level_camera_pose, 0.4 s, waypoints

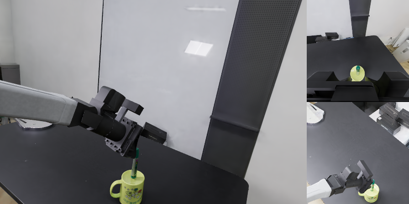R -37 346 551, 57 57 60, 73 0 -69, 46. Camera 559, 4 28 96, 99 -14 0
R491587388557557560573500431046

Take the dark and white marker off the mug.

R497593395556557560573500431046
